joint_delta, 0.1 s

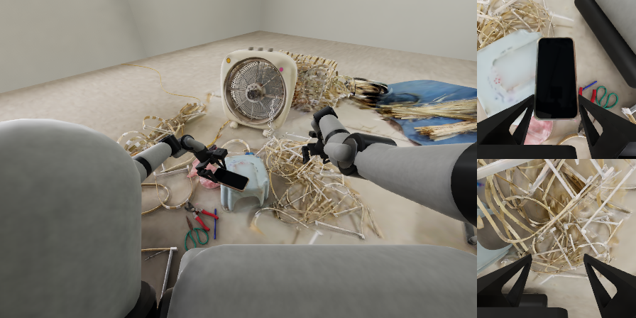R joints -42 -5 21 -39 -47 72 -43, 592 -285 186, 8 0 -100, 3 -100 0, 89. L joints -34 31 -35 -62 -7 -24 -84, 513 140 194, -27 -55 -79, -90 43 0, 74. Torso joints 23. Base. Camera 65 60 745, 70 0 -72, 0 -100 0

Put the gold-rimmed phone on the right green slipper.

L495500488507504500503460 B500500500
